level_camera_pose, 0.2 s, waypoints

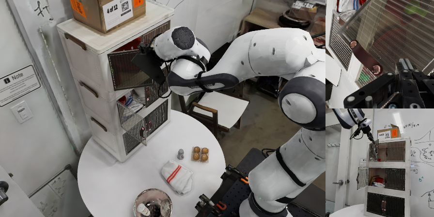R -74 600 873, -38 66 65, -75 -63 20, 1. Camera 1357, 0 72 69, 100 0 0
R482650468462566565425437520001

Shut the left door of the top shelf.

R480651480460565565418443505001
